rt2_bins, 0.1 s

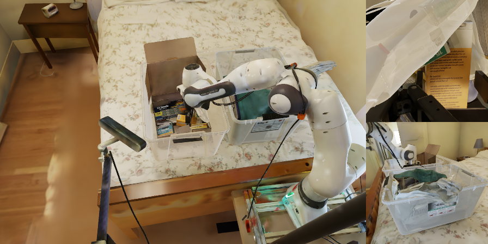R 469 471 8, -18 3 -98, -94 29 18, 65. Camera -293 587 1103, 57 -6 -82, -10 -99 0

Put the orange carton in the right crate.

0 128 128 128 128 128 128 182
